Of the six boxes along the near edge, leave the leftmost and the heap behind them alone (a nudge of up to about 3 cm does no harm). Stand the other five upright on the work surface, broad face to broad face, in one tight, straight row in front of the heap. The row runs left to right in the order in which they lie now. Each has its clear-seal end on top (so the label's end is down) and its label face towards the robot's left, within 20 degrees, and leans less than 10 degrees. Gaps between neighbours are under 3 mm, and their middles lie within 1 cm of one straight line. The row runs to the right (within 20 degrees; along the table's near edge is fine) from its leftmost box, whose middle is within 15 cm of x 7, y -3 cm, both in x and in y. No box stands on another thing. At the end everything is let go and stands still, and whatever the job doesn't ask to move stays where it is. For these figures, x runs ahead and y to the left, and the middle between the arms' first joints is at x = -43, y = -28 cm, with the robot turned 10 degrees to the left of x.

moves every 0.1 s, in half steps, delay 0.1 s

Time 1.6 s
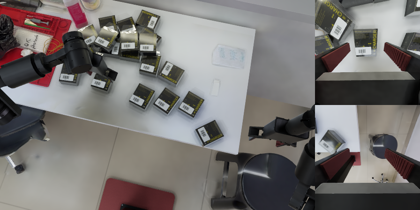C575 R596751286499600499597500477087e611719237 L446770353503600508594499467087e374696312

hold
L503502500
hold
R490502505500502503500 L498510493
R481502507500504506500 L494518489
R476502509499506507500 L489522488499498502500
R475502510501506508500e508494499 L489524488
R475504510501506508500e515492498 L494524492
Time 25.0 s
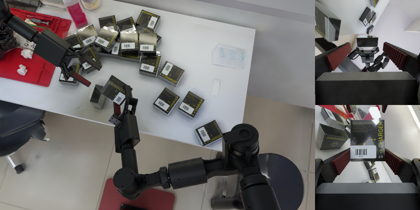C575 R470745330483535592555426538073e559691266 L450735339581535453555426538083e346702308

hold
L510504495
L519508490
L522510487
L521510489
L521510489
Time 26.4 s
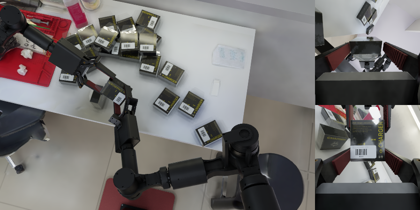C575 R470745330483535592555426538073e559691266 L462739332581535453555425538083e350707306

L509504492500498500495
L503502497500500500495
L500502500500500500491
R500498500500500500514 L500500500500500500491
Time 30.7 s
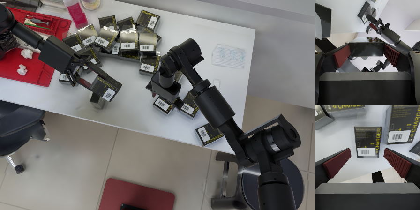C575 R509771327499600500582501443084e565684270 L454735333581537453555425537073e345705305

R500524497 L511512496526524507500
R498522496 L511512496526524507500
R500522497 L508514497527524505500
R501524498 L508514497526524504500
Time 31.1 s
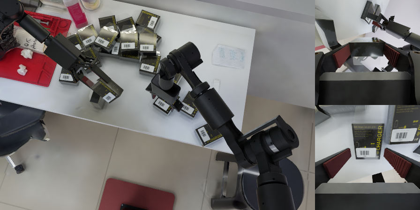C575 R509775327499600500582501443084e565686269 L456738332570549448562423511073e352700310

R500524500 L507516495526526504500
R500524500 L507516495526526504500
R500524497 L505514497524524503500
R500524497 L505516497524526503500
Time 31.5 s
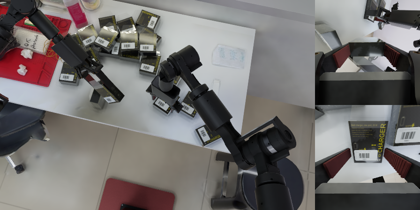C575 R509780327499600500582501443084e564688269 L457742331559561447564424484073e360695313

R500518500500502500495 L505516497526526504500
R500512500500502500495 L505516497524526506500
R500506500500500500495 L504516495523528504500
R501502498500500500491 L504516495524528503500
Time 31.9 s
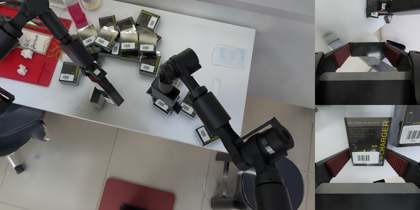C575 R509783327499600500582501442079e564689268 L458746330547572449560431458073e367692315

R501496498500500500491 L504516498524526503500
R500490500500500500491 L503516497523526504500
R500482500500500500491 L503516497521528503500
R500478500500500500495 L503518497521530503500
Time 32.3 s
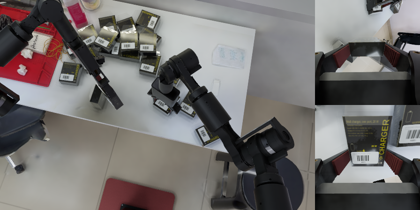C575 R509783327499600500582501442073e564689268 L458749330535581454550442436073e372690315

R499476502501498498495 L503518497523528504500
R500476500501498498495 L501516498523528504500
R500476500501498498506 L501518498521528503500
R500478500501496498500 L501518498521528503500
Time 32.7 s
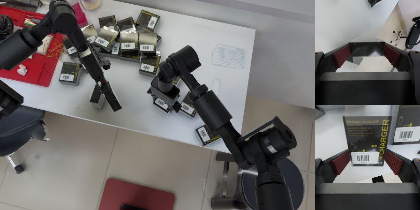C575 R509778327500600501582500443073e564687269 L458753329524589462535455418073e376688315

R497480500505486491500 L498518499521530503500
R497482500508478485500 L498518499522530506500
R496482499509476484500 L498516499522528506500
R496482499510476485500 L500516500520530504500
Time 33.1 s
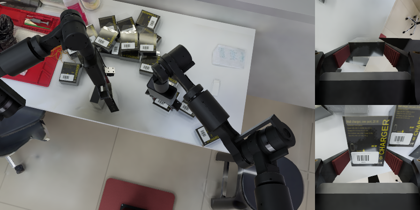C575 R509774327507600505588496452073e563685269 L458757329514595472517470406073e379688315

R497482500510476485500 L498518499520530504500
R498484499510476482500 L498518499522528506500
R496484499510476482500 L497518500522530506500
R496482499509476484500 L496518502520530504500
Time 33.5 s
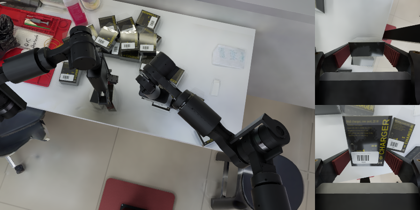C575 R509771326517598514594488468073e560683270 L457760329505599486496486401073e380689314

R497482500510476485500 L494520500520528504500
R496482499512476484500 L492520501519528506500
R496482499510476482500 L489522501512516505500
R496482499509476484500 L487522502
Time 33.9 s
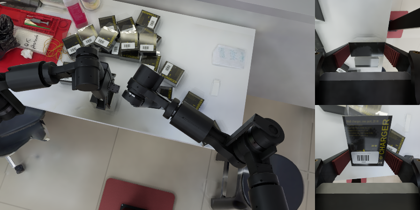C575 R508767326525593525596478484073e558681270 L456764329500600499476499403073e380690313

R496482499510476485500 L483518504
R496482499512476484500 L483512504
R496482499510476482500 L482508505
R496482499510476482500 L482506505
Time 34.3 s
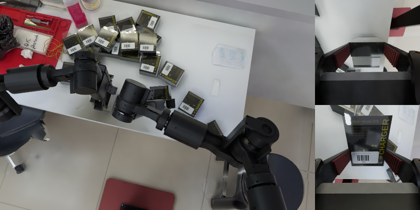C575 R508763326531588537595467499073e556680270 L453767330499600500476500403073e377692313

R496482499512476484500 L482504505
R494482498512476484500 L480502504
R496482499510476482500 L486508504
R496482499510476482500 L495514503
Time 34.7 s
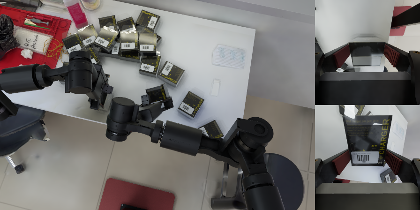C575 R507760326534580549589455512073e555678270 L449768331499600500476500403073e374693313

R494480498512478484500 L499510502500502500514
R494480498512478484500 L500504500500502500513
R494482498512476484500 L500502500500500500510
R496482499512476484500
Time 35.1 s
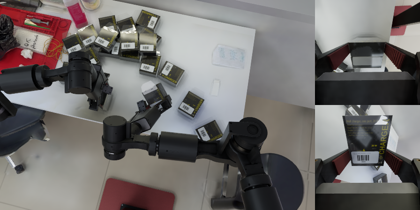C575 R506756325534571561579443522073e554676270 L449770331500600500475500403082e373693313

R494478498512476484500 L500490500
R491472498510476485500 L500478500
R491472498510478485500 L500472500
R493472496512478484500 L500472500
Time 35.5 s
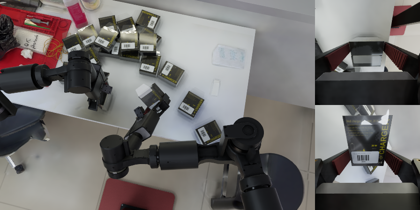C575 R504751324530562572567433530073e553674270 L449768331500600500475500403084e373693313

R493472496512478484500 L502472501
R490472496513476485500 L502472501
R496484499508486491500 L502484501
R500496500 L500494500
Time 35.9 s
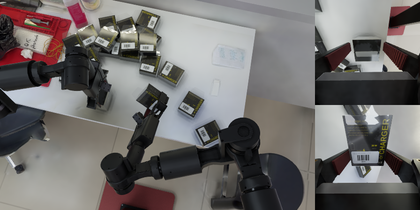C575 R503746324524553581554423534073e553671271 L449762331500600500475500403084e374691314

hold
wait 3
L504498501498496499500e500502500
L514490499494484492500e498506499
L527482500488470487500e498512496
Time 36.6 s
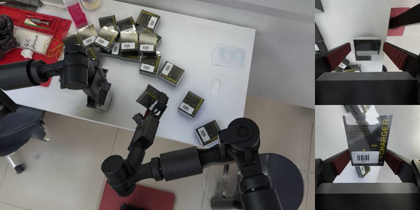C575 R503746324524553582553423534073e553670271 L449761332501600499478499402084e374691314

L538472499482460481500e500516494
L547464498474448478500e501520493
L551458502466440475500e499526492
L551454502459434474500e499530489
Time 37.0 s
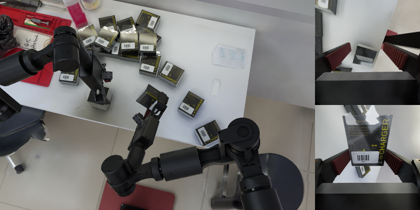C575 R503746324524553582553423534073e553670271 L458754332518598487512485402084e374694313

L550452501450430475500e499534486
L547452504443430477500e500536484
L541454504436432479500e503538481
L536456505432438480500e503540481
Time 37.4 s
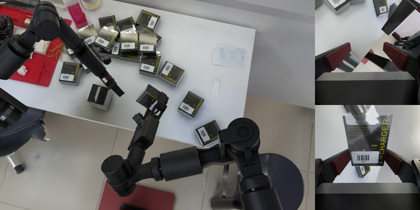C575 R503746324524553582553423534073e553670271 L468744333546583468552446434084e374700311

L529460507429444483500e504538480
L524464506430450486500e504536480
L520468504434458487500e504534480
L516474506441466488500e504530480
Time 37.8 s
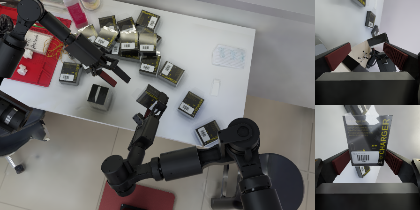C575 R503746324524553582553423534073e553670271 L473736334570556456561421495084e375708307

L512480505450474490500e505524483
L507488504463482494500e503518487
L504494501479490497500e502510494
L500498500493498499500e501502498
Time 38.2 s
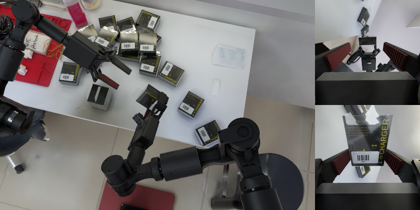C575 R503746324524553582553423534073e553670271 L476732335580537453554422531084e376712304

L500498500
hold
hold
hold
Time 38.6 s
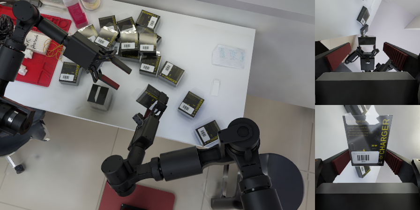C575 R503746324524553582553423534073e553670271 L476732335581536453554423534084e376713303

hold
L510504495
L518508489
L520510486
L522510487
L521510489
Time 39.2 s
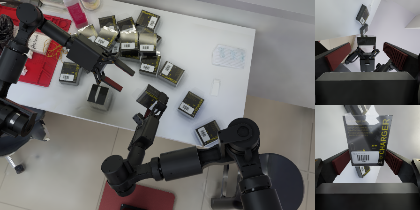C575 R503746324524553582553423534073e553670271 L479733333581535453553422533084e378714302

L521510489
L522510487
L520510486
L520508486
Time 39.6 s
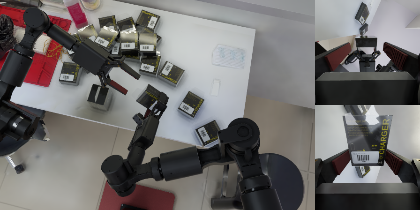C575 R503746324524553582553423534073e553670271 L484735330581535453553422533084e380715301

L522508487
L522510487
L519510487
L519510487
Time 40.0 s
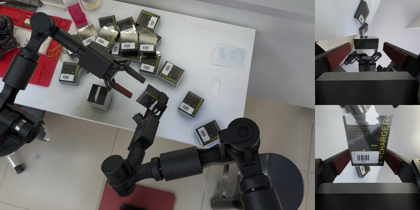C575 R503746324524553582553423534073e553670271 L488737328581535453553422533084e382716299

L522510487
L522510487
L522508487
L520508486
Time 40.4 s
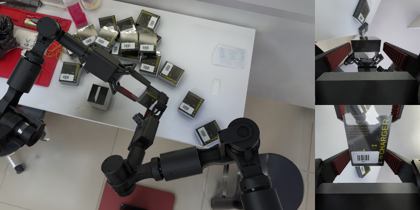C575 R503746324524553582553423534073e553670271 L492739325581536453553422533084e384718297

L520510486
L515508492498498499495
L511504494497500500495
L505502497499500502495
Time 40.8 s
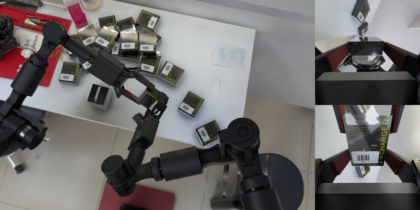C575 R503746324524553582553423534073e553670271 L496741323581535453553423534082e385719296

L501500498500500500491
R498498499500500500514 L500500500500500500491
R498498499500500500513 L500500500500500500491
R498498499500500500511 L500500500500500500491
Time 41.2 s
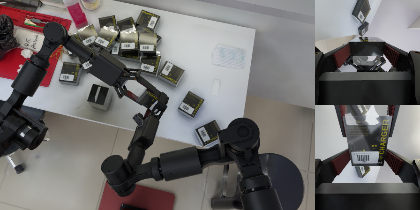C575 R503746324524552582553423534078e553670271 L496741323581535453554423534074e386719296

L500500500500500500495
R498494490 L490494502500500500495
R495488482 L482488503500500500495
R490486478 L479484503501500498506
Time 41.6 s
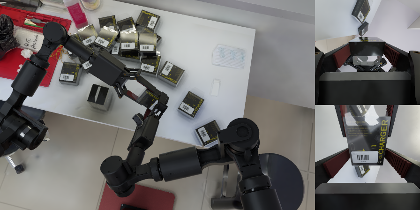C575 R503744323524552582553422534084e552670271 L495740323581535453553423534073e385719296

R490486478 L476486503
R491484476 L476486503
R491484476 L476486503
R490484478 L476486503
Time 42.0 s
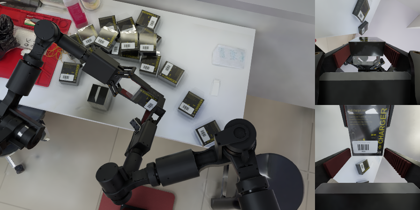C575 R501741318524552582553422534084e550669270 L491737324581535453553422534073e382719296

R490486478 L476484503
R491486476 L476484503
R491484476 L476486503
R493490486 L486492501
